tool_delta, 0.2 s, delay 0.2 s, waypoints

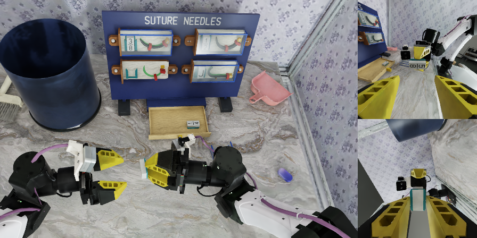R 0 641 243, -100 3 7, 1 97 -26, 27. L -68 641 229, 98 4 20, 20 -27 -94, 63. Camera 841, 9 85 51, 99 -11 0

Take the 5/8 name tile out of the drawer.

R499500500499500500487 L501501522500500499499
